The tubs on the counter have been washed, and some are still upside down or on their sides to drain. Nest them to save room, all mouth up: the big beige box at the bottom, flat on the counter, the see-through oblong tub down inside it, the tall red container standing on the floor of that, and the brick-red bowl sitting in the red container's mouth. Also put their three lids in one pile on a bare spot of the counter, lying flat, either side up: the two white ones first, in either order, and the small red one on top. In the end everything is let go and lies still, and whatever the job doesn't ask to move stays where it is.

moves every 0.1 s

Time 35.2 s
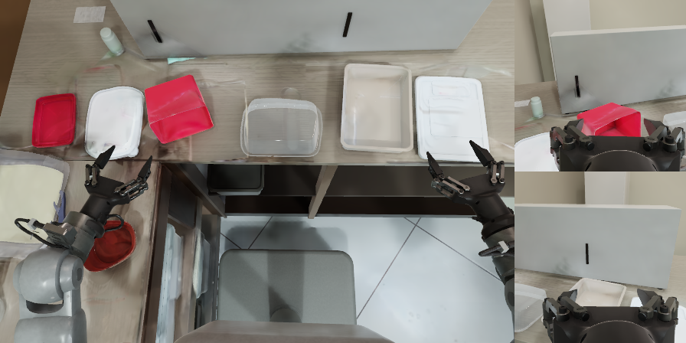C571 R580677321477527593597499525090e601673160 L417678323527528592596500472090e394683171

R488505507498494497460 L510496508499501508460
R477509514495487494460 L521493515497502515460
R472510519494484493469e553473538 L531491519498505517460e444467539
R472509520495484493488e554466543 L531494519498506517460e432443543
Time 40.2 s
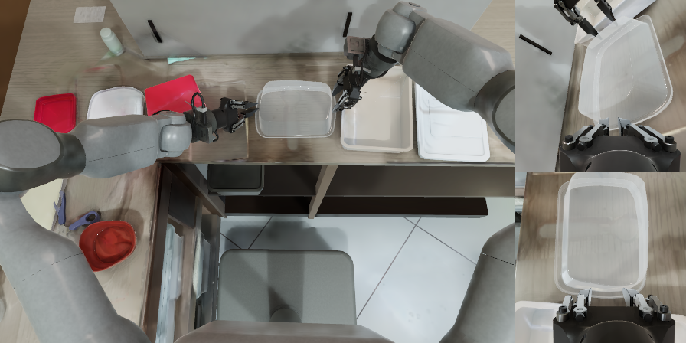C571 R532724368471596501503500600049e581604293 L481725371566555551499569428015e399611289

R491504500 L508499502
R489500500 L511498501
R489500499500499501517 L511497499
R489501498500499501517 L510497498
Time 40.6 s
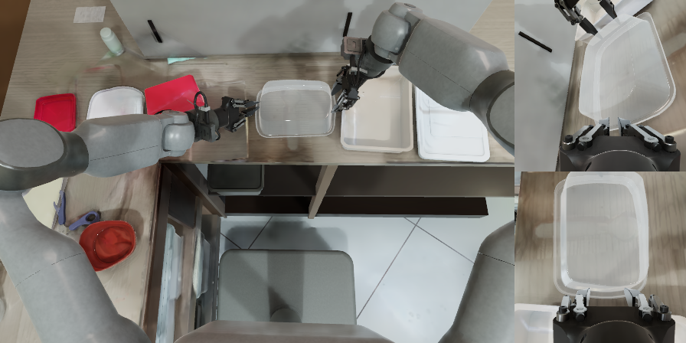C571 R531725369472596501504500600058e580604293 L481726372564556553499569428015e399611289

R489486498499499501512 L510482497
R490471497 L509468497
R488461498503499504500 L507459497503501498500e485481486
R487460496505499505500 L505460494504501498500e482484484
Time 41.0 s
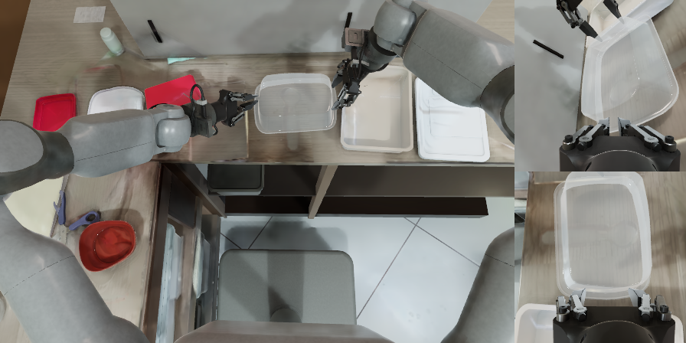C571 R531715368471596502504499600066e582599290 L481715372564555554499571429015e396606286

R486461489507498507500 L505462487506502497500
R485461488509498508500 L503461486509503497500
R483463483511498510500 L501466481511504497500
R481464482514497511500e544488464 L500467480513503497500
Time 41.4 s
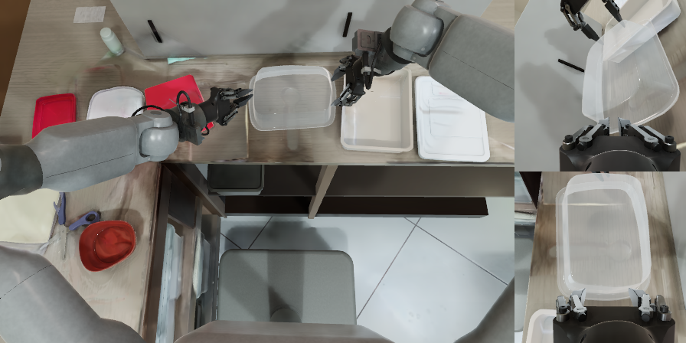C571 R528703364463592516504484599066e594591280 L479701368567545560499580441015e388601278

R481465478515496511500e546494462 L499470476514504496500
R480465477515496512500 L499470476515505495500
R480468477516495512500 L498474477515506496500
R481471479517494511500 L499475478515507496500
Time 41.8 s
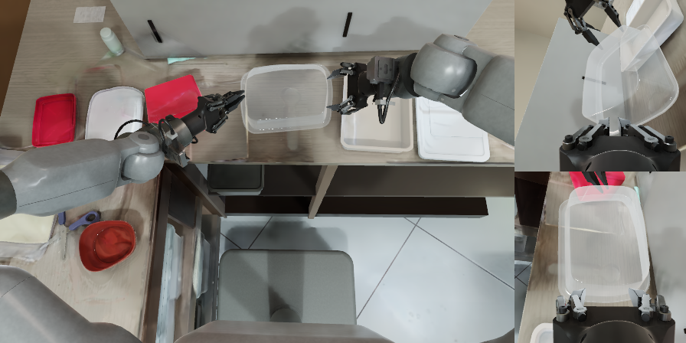C571 R523691358451580535502462592066e611591265 L475690361572528564499592461015e380601270

R482475479517494510500 L501478480516507496500e483512484
R484477479517494509500 L502480481516507496500e485514488
R485481481517494508500 L503484484516508497500
R486484484517495507500 L504486486517508498500
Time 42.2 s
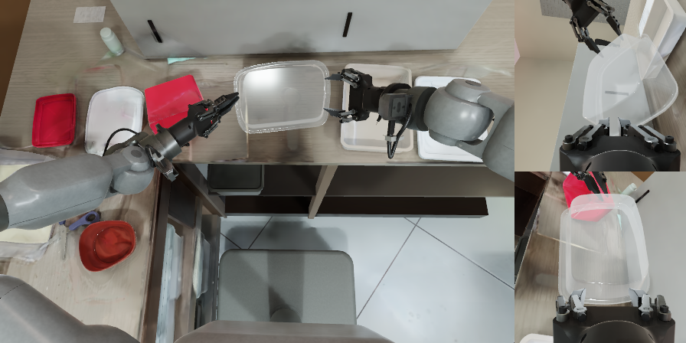C571 R521685355442564551501439579066e621596254 L473682356578509562500599486015e375606266

R486486486517495506500 L504490490517507498500
R487488486517495505500 L505493491517508499500
R488490488517495505500 L506494492517509500500
R489492488517495504500 L506494493517509500500
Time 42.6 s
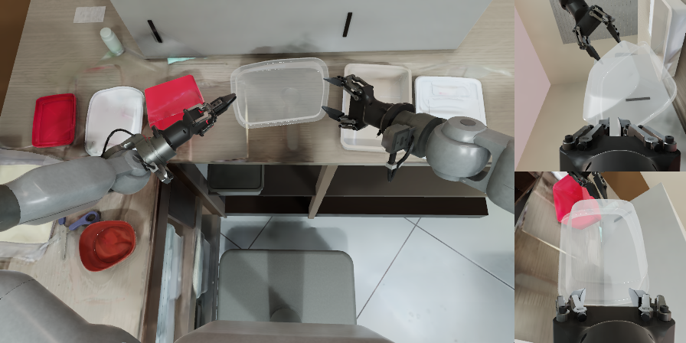C571 R520681353438547563501420560066e626602249 L472679354583493555500599512015e376612269

R489493488517495504500 L507495493517509501500
R489493488516494504500 L506495494518508501500
R489494488516493504500 L507495494518508502500
R489495488516493504500 L507496494517508502500
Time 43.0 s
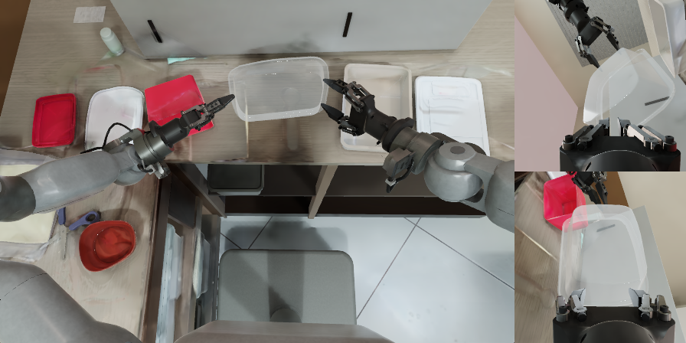C571 R519678353433527569500407537067e628608248 L471677353588483543500593537014e378617273

R490496489516493503500 L507496494517509503500e504515507
R490497490515493502500 L507497494517510504500e503516505
R489496489515492502500 L506495496516510505500
R489496490515492502500e497512512 L506496497516510506500
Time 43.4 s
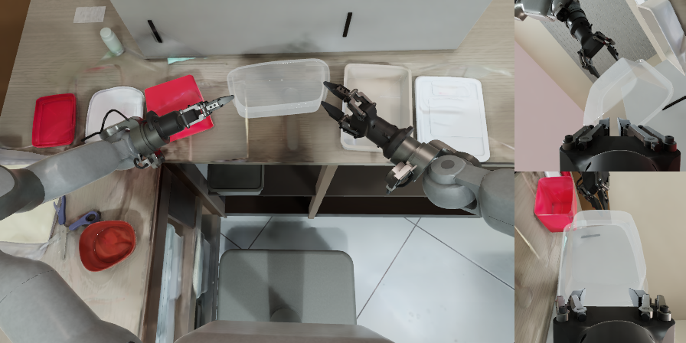C571 R519676352428509569499401513067e628612251 L472676352594481528500581558014e380621275

R490497491514493501500 L507495496516511506500
R490497492514493501500 L506496496516510507500e503507504
R489497492514492500500 L506496497516509508500e500507501
R488496492515491500500 L504494498516508507500
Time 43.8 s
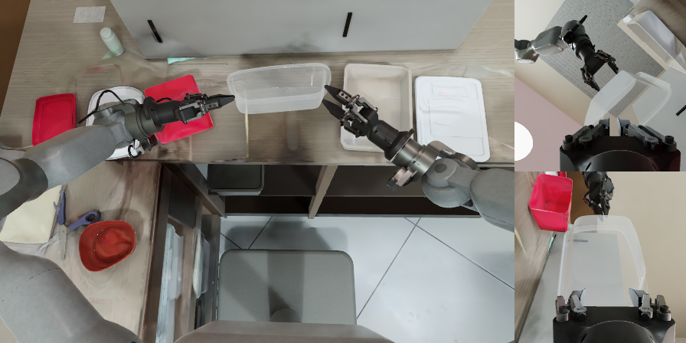C571 R519675351423495563499400491067e626616256 L472675351599488511499566575014e382622277

R489497493509493500500 L505495498509505503500
R490499495502496500500 L507496498503502500500
R490498494 L507497497
R491498493 L507497497
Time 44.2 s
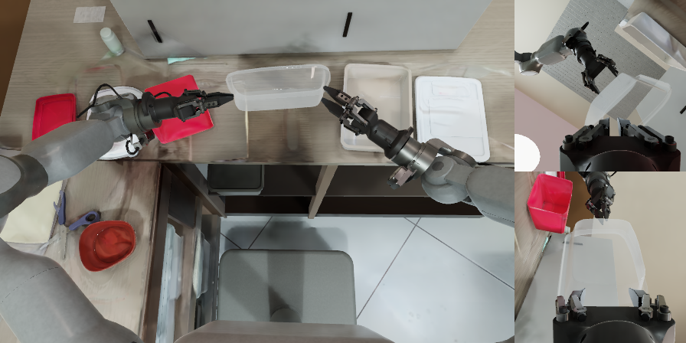C571 R518675351421492561499401486067e625617259 L472675351599490509499562579014e383621278

R491498493 L507497496
R491498494 L507496496
R491498494 L507496496
R491498493 L507496496
R491498493 L507496496
R491498494 L507496496
R491498494 L507496496
R491498493 L507496496
R491498493 L507496496
R491497493505495500500 L506495496506506504500
R491496492510493500500 L505494495511509509500
R491496494512493499500 L505493498513509511500
R491497494512493498500 L505495497513508511500e502489501
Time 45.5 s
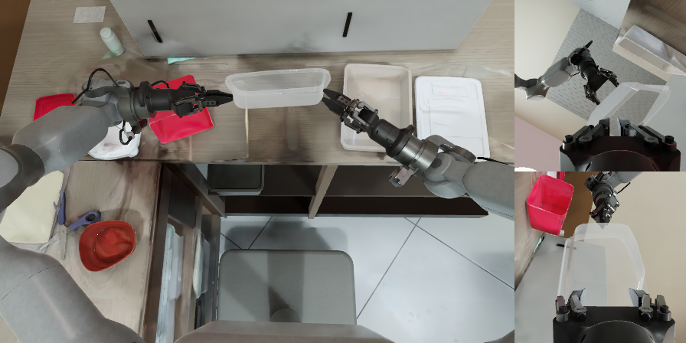C571 R518674350417486555498404472067e623619262 L472675350600503499500550587014e384617279

R491497494512493498500 L505495497513508512500e500489498
R491497494512493499500 L505493499513507511500
R491497494512493499500 L504492500513506512500
R492498495511494498500 L505495498512506513500
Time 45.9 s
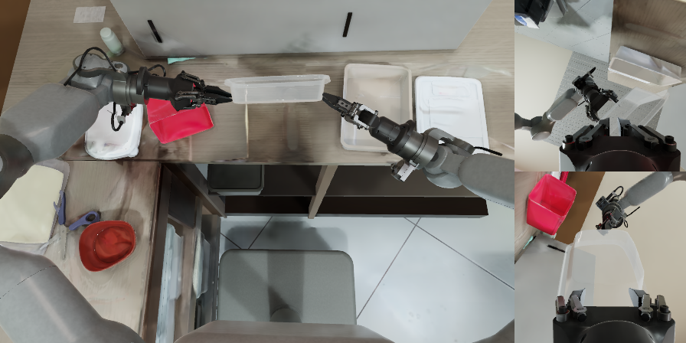C571 R517674349413480545498410456067e620621266 L471674350597524492499533594014e385610278

R492497496511493497500 L506495497512505513500
R493497496511492496500 L506496496511505513500
R493496497511492496500 L506495495510505514500
R493496497511492496500 L506496495511504514500
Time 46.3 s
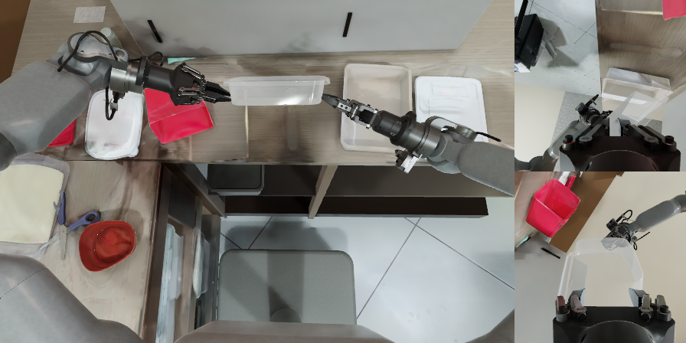C571 R517674349408479534497419442067e617622270 L471674350589546493499517599014e386599276

R493497497511492495500e495505506 L506495495511504514500e502474489
R493497497511492495500e496506505 L506496494510504514500
R495495498512492495500 L508494495512502511500
R495496497513491493500 L507496494513502509500
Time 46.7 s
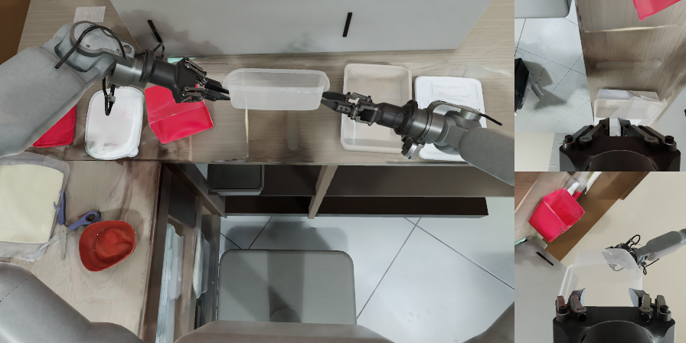C571 R516674348404483521497430429067e615623273 L470674351577564502499499600014e387589271

R493496497514490491500 L506497492513502506500
R493495498515491491500 L506497493514501504500
R493499498513491489500e494495506 L506501493512501504500
R494503498511490488500e494495506 L506503493511501503500
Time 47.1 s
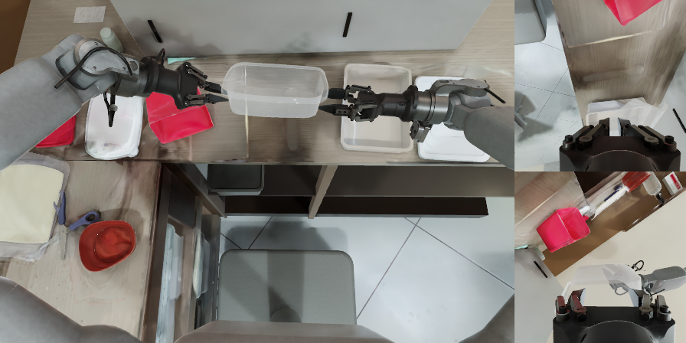C571 R516676348400497507496445417067e611620276 L469675351571569515499479598014e385584265

R494503502512491488500 L506507495511500503500
R493507502512491487500 L505512495510500503500
R493513501511492487500 L505517495510501503500
R493517501511493487500 L506520496510501503500
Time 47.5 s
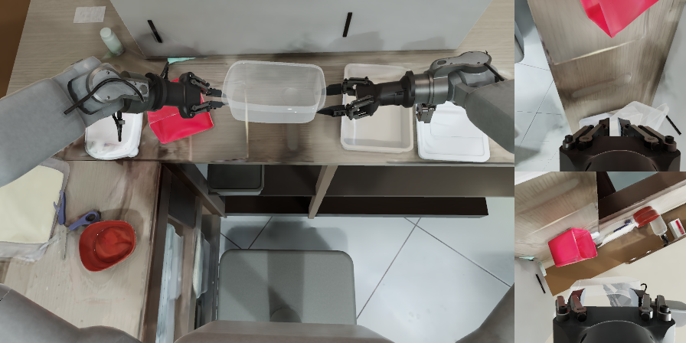C571 R515682349401517497496460408067e607617279 L469681352565570528500463593014e384584263

R493523501511493486500 L506524497510501500500
R493524502511493485500 L505528497510501498500
R492526502510494485500e488490508 L504532496508501498500
R493527503509495485500e488490507 L505532497508501499500e501515513
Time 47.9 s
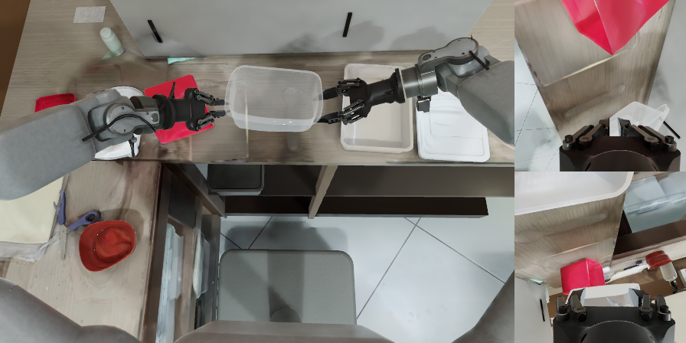C571 R515695351409540494495475403067e602612283 L468693354565565540499448586014e382589265

R492528503508496486500 L504533498508501499500
R493529502508496486500 L504535497507502499500
R493530502508497486500 L505535498506502499500
R492530503508497487500 L504534500506502499500
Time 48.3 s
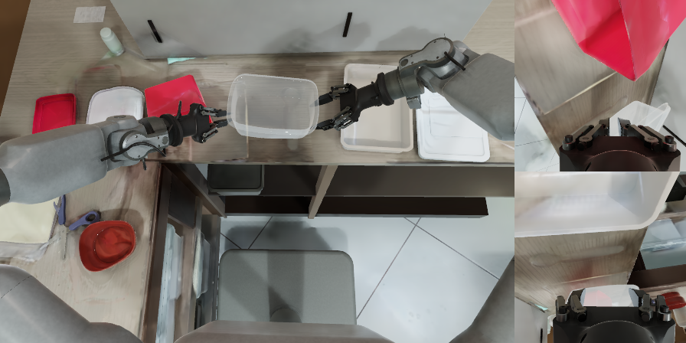C571 R514709353420559497495488401067e596609286 L467707355564560547500438579014e383597272

R493530502507497487500 L504533501507502499500
R493531501506498487500 L504534501506501499500
R493530499503499493500 L505533499503501499500
R493530497 L506533497
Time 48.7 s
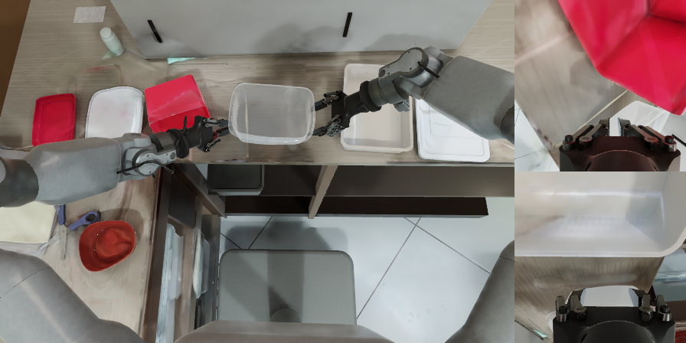C571 R514722355429570501495496400067e591607289 L466722357564557551500433574014e385607278

R495524497 L507522498
R496516496 L508512497
R495506498 L508503499
R495503498 L508501498
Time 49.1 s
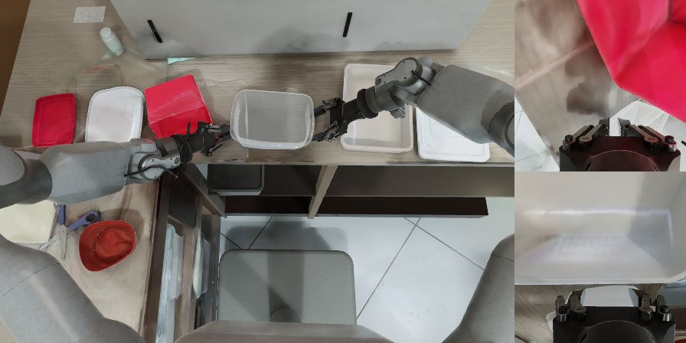C571 R514728354429570501495495400067e590612290 L466728356564557551501433574014e387611280

R503500498 L500498499
R511498497 L492496499
R517487497500499501482 L485486500
R522478499500500500482 L480478502
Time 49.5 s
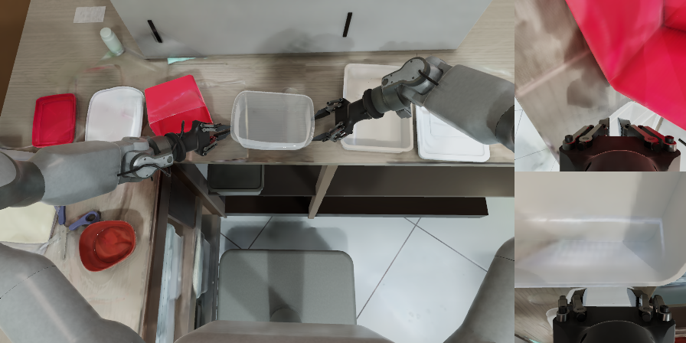C571 R518726353428570499496495400057e592611289 L462724356566556550501433574014e385610278

R517468502501500500487 L487469501
R511465501 L493467499
R505478501 L499478499
R503492501 L501493498
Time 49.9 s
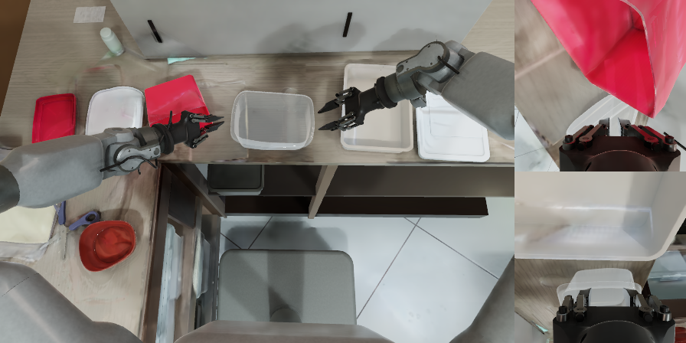C571 R521716354428570500497497400049e595605286 L459714357565556551501432574014e381603272

R502500498 L500501497
R502500498 L500500498
R501500498
hold
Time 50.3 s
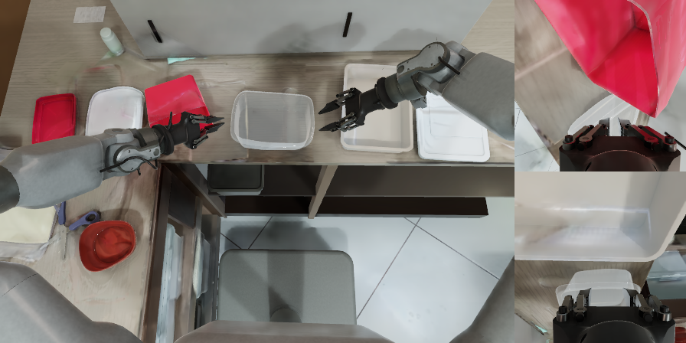C571 R521716353428570500496496400049e595604285 L459714356566556550501433574014e381603272

hold
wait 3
R500499501497508498491 L488500492497499502513
R499499502494515497491 L476501484495498505513
R498496500494516497494 L470500483495497507509
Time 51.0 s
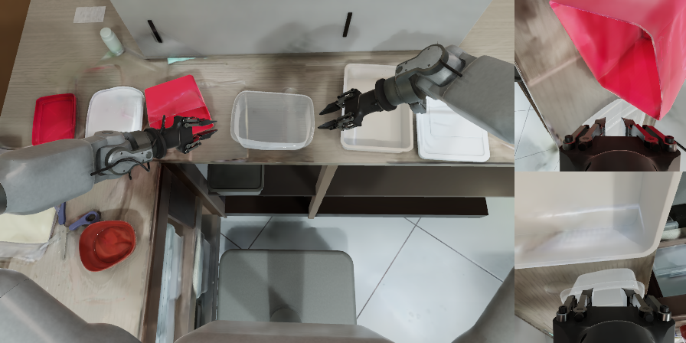C571 R522716354431572506482490402041e596601284 L453715352562562548503437577026e379600268

R498497500494517497500 L471500483494497507500
R497496500494517497500 L471500485493497507500
R497496500494516497500 L470501486493497507500
R497496501494516497500 L468501488494496507500
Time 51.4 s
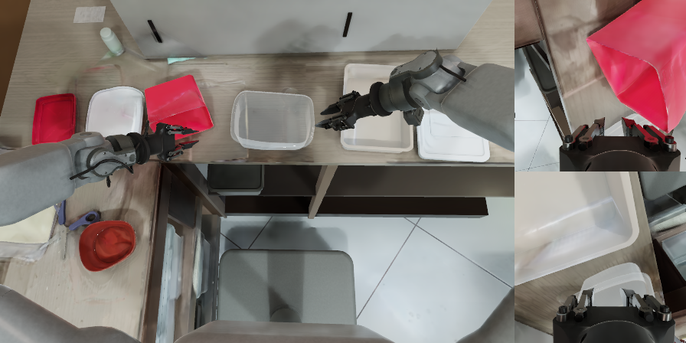C571 R521715355438577516456483412041e598596280 L441716345553572544505445584026e376594261

R497497501494516496500 L467502489493496508500
R496497500494516496500 L468503490492496508500
R495496501494516497500 L467502492493496509500
R494496501495516497500 L465502493492497509500
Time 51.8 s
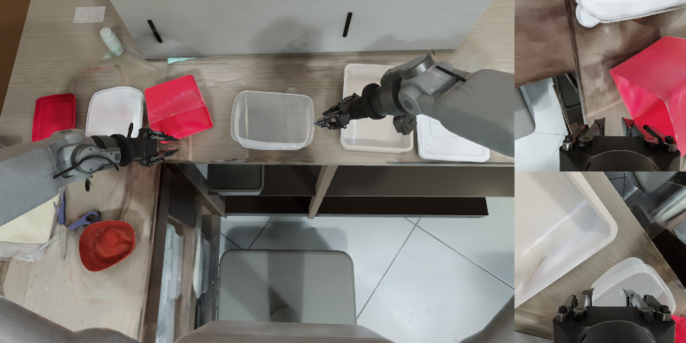C571 R522715355447582523434478428041e598592278 L427718340542583537506457590026e377588257

R495496501495516497500 L465502494492497509500
R494496500494515497500 L464502497492496509500
R494497502494515496500 L464503496492495509500
R494497502494516496500 L463502498492496510500
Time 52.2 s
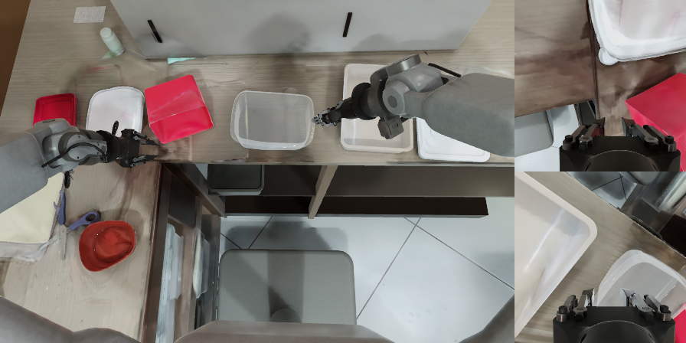C571 R522715355458587527417476450041e595589278 L413719337530592527505470595026e380584258

R493497501494516497500 L464502498491496510500
R494497501494515496500 L463501500492496509500
R495497501494515496500 L463503499492496509500
R494497502495515496500 L462503500492496509500
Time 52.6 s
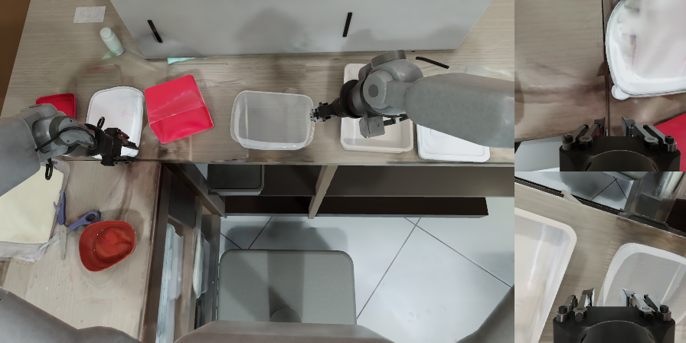C571 R521714355470591527406477475041e590585280 L399721335517597516503483599026e384582261

R495498502495516496500 L463503501493497509500
R495498502497509498500 L476502502496498506500
R495497503498507498500 L480501502496498505500
R498498503497510497500 L477501502495498505500
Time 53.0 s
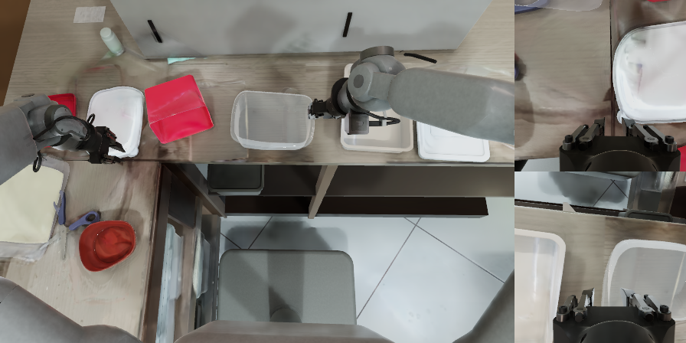C571 R520714355478594526403479493041e584583282 L389722334509599508501492600026e386583265

R496497503497509497500 L476501504496498505500
R497498504499505498500 L486501503498499503500
R497498504 L490501503499499503500
R498499502 L489501502498499503500
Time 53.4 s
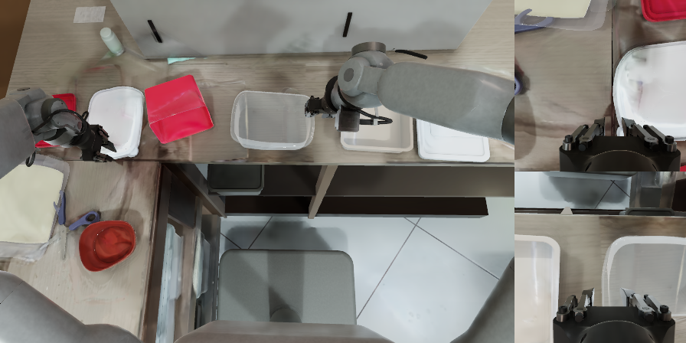C571 R520714355482595525402481499041e581583283 L383722335504600504499496600026e388584268

R499499502 L488501502498499503500
R499499502 L489500503499499503500
R499499501 L491500503499499502500
L491500503498499502500
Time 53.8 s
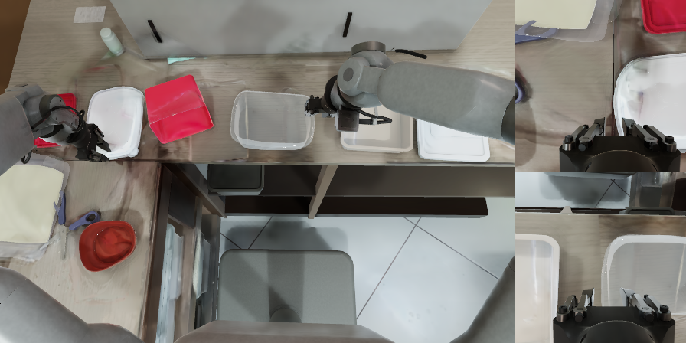C571 R520714356482595525402481499041e581582283 L379723335502600502497498600026e388585269

L491501503
L493500504499500502500
L496500502
L499499503
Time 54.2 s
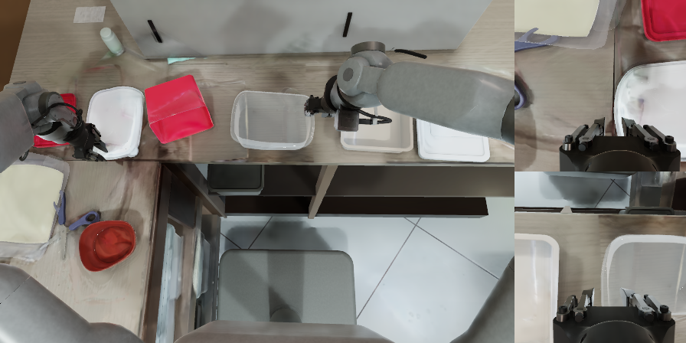C571 R519714356482595525402481499041e581582283 L377723335500600500497500600026e389586271

L499499502
L500499502
L500499502
L500500502
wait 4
L500508501
L500517501
R498509502 L500517499
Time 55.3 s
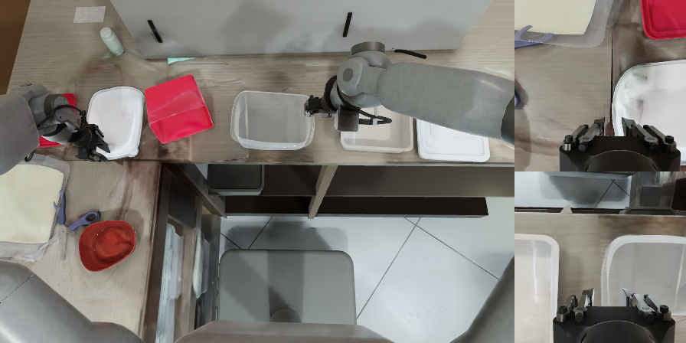C571 R519714356482595526402481499041e581583283 L377727336500600500497500600026e389588272

R497518502 L499512499
R496525501 L499507500
R496526500 L499506500
R497520500499500501486 L499505500501501500492
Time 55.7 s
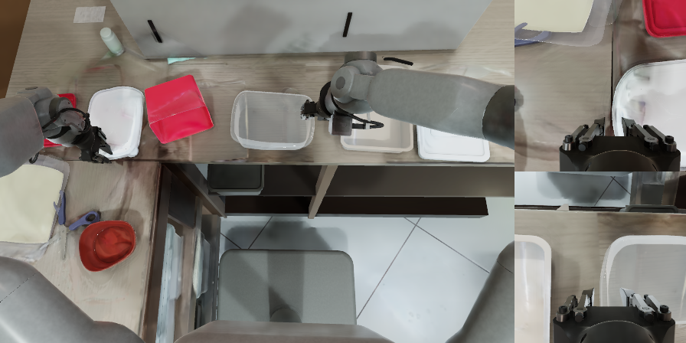C571 R517722357481595526402481499039e579587286 L377730336499600501498499600026e389590274

R499515499499500501486e503513506 L499505499501501500492
R501508500499500500464 L501504497500500499487
R500504500499500500471 L501504497499500499491
R501502501500500500483 L501504497499500500483
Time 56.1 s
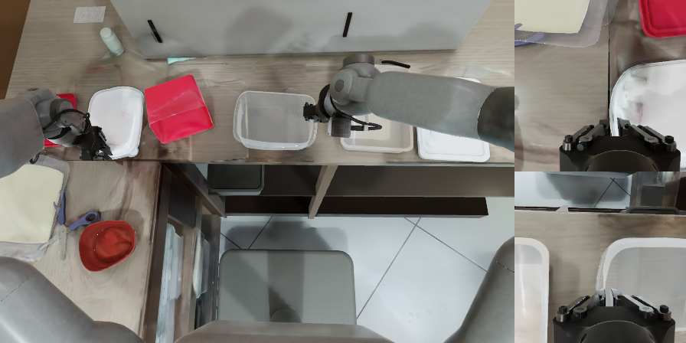C571 R517724357481595525402481498010e579590288 L377730337499600502498498600010e389590274

R500502500500500500491 L500504496499500500487
R500502499500500500491 L501504496499500499494
R500502499500500500491 L501503496499500499496
R500478499 L501491496
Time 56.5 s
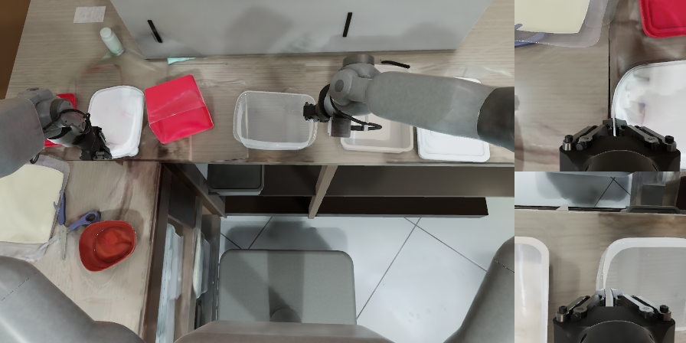C571 R517724356481595525402481498010e579589287 L377730336499600501498499600006e389590274

R500454499 L501478496
R499460505 L500477499
R499482506e507495494 L501485499
R501498500e505503499 L501492497
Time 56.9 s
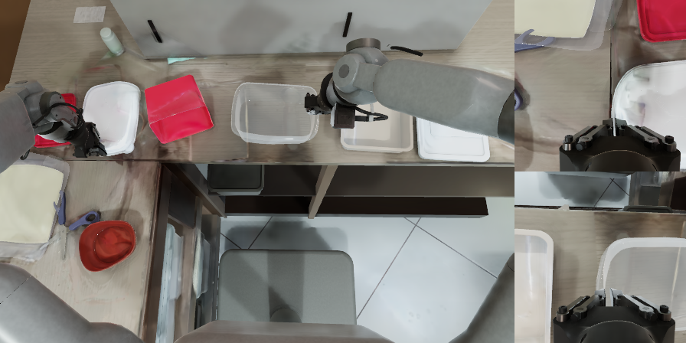C571 R517713357481595525402481498010e581584284 L377723336499600501498499600006e389586271

L501492498
L501492499
L501492499
L501493498
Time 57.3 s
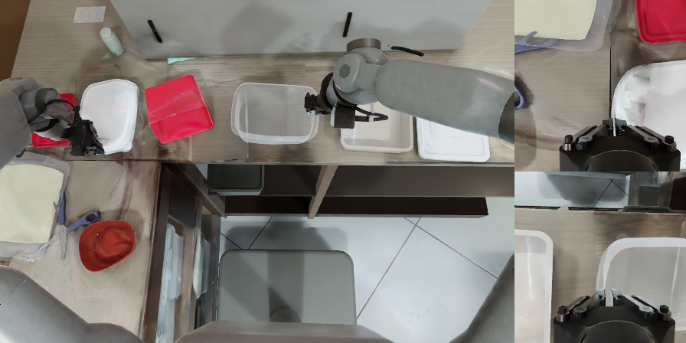C571 R517713357481595525402481498010e582584284 L377720336499600501498499600006e389584270

L501495498
L501498498
L501499498
L501500498
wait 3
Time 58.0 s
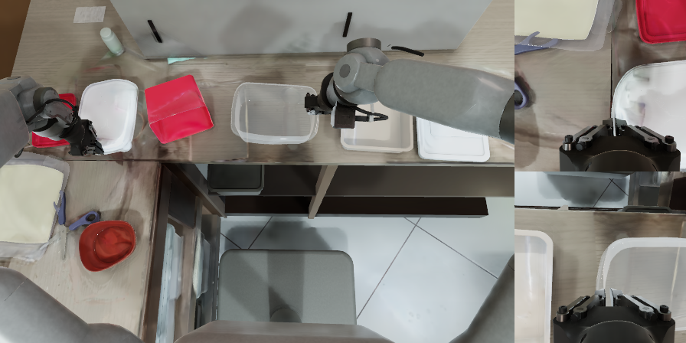C571 R517713357481595525402481498010e582584283 L377719335500600501498499600006e389583269

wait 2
R506493498500509500491 L499486497501497501496
R512486497500517500491 L497472495501493501496
R515484496500518500491 L501466496501494501496
R518486495500518501491 L507468497501496502496
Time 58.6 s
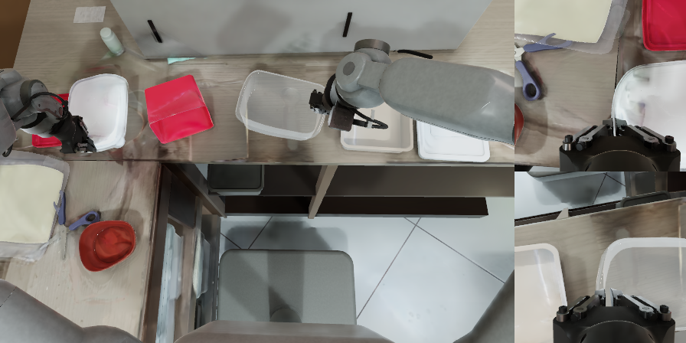C571 R522708355487595529404481521010e584581280 L377709334498600502491498600006e390577263

R520490493500518501491 L517472498501500502496
R523492493500519500491 L522475500501503501496
R523494493500519500491 L527480500500505501496
R522495493500519500491 L530483502500506501496
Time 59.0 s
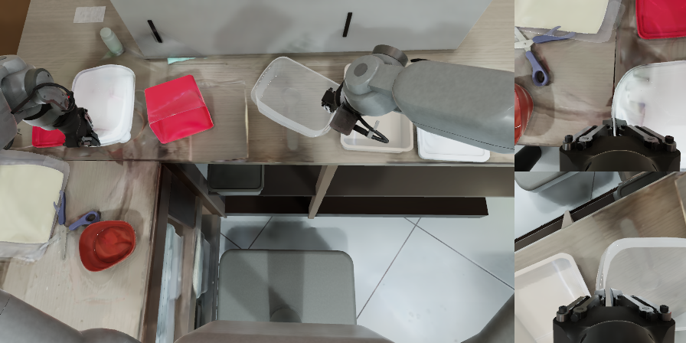C571 R531705352495595531414480547010e587578276 L386699334496600502495498600006e394569260

R523496492500519500491 L533486503500508501496
R523497493500518500491 L533488503501509501496
R523498493500518500491 L534490503500511500496
R523498493500519500491 L534491504500511500496
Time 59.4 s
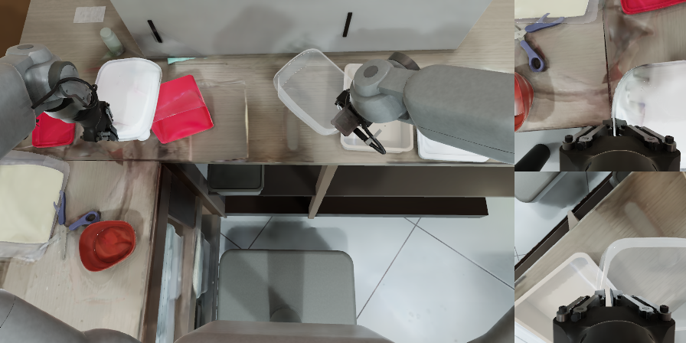C571 R540704349504595531430480569010e590577274 L400694335496600503509497600006e400565260

R523499492500519500491 L534492504500511501496e519491505
R523499492500519500491 L534493503500512500496e519491505
R523500492500519500491 L534493504500513500496
R523500493500519500491 L534494504500513500496
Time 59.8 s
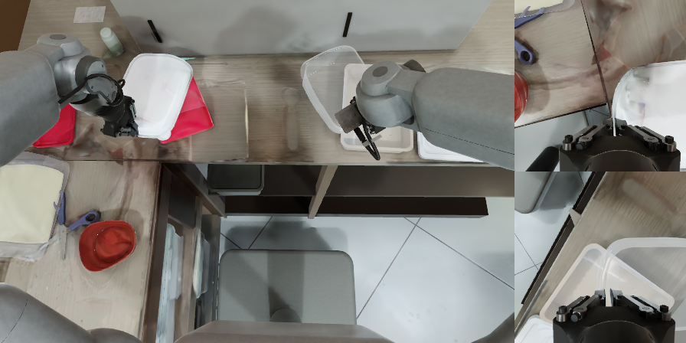C571 R548704346512595529452480586010e593577272 L414691336496600503526498596006e407562262

R523501492499519500491 L536495504500513500496
R523502493500519500491 L535497503500514500496
R524503494500519500491 L535498503500515500496
R523505493500519500491e494495500 L535499503500514500496
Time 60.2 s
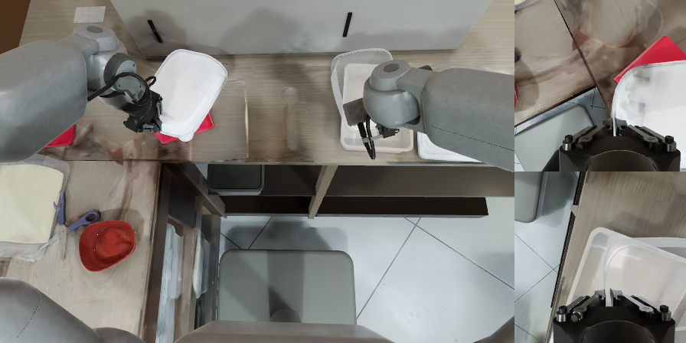C571 R557705342519595524478480596010e594578271 L428689337497600504545498589006e413560264

R520509494500519500491e489494503 L536501503500515500496
R520510497500518498491 L536502504500515500496
R513518499500511499491 L535505504500515500496
R510524500500503498491e481499512 L534507505500516500496e504509514
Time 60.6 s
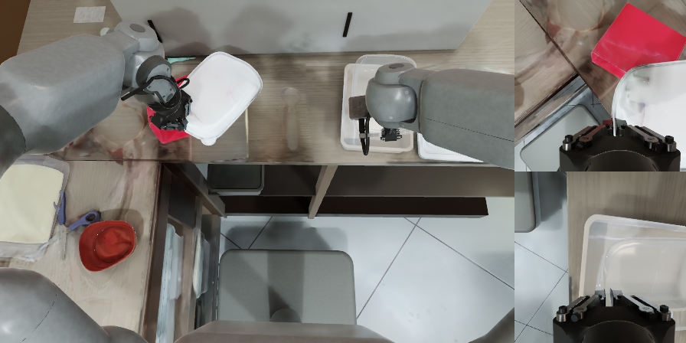C571 R562710341523595520498480598010e589577274 L442690338497600504564499577006e419561268

R505528498e480501513 L533511506500515499496e500513516
R504527499 L534514506500515498496
R502521499 L530518507500514499496
R502516498e483499508 L528521508500513500496
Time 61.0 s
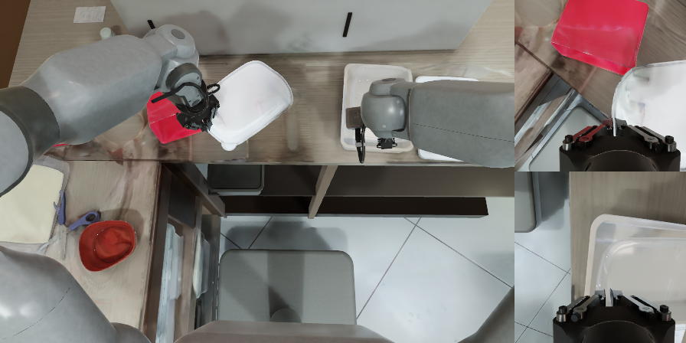C571 R562720340524595519498481598010e584578278 L455697340498600504579499561006e421566275

R501510501e477493506 L523525509500511500496e498524522
R504505502 L521527509500510499496e495527522
R503501503501499499514 L518529508500508498496
R503500502501500499512e481491501 L516530509500507499496
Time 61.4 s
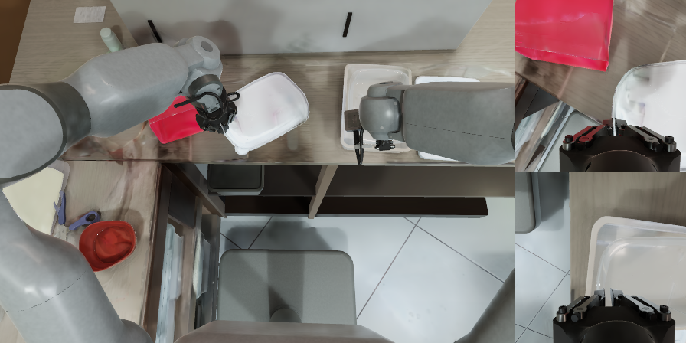C571 R562722340523595520498480598015e579577280 L462708343499600504587499550006e423576284

R503500500500500499509e476489501 L514531509500506500496
R504498501 L512532509501505500496
R502488499 L510531508501505499496e504525516
R499478496 L508529508500504499496e503525515
